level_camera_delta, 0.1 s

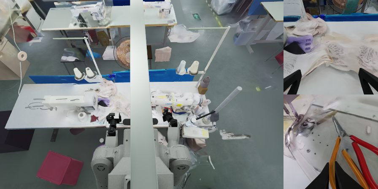R 209 1430 614, -34 58 74, 91 1 41, 9. L -278 1337 567, -4 34 94, 100 2 3, 89. Camera 1471, -1 86 51, 100 1 0

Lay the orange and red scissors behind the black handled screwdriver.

R497494496500499500491 L500500500500500500500
